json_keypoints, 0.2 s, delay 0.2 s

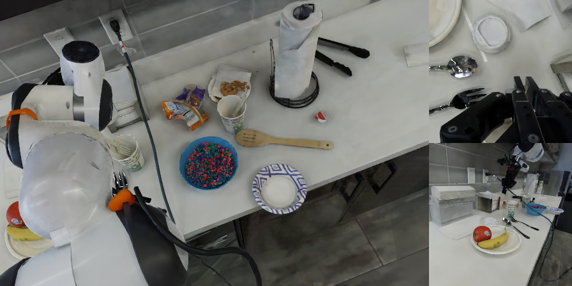R 666 183 183, 11 35 -93, 96 -28 1, 10. Camera 95 -143 954, 50 0 -87, -21 -97 -12
{"arm": {"points": [652.4, 141.6, 295.1, 651.3, 187.6, 183.3, 679.9, 179.1, 183.5]}}

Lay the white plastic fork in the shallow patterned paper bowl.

{"arm": {"points": [641.5, 140.2, 400.2, 643.6, 180.0, 286.6, 662.9, 174.4, 286.7]}}
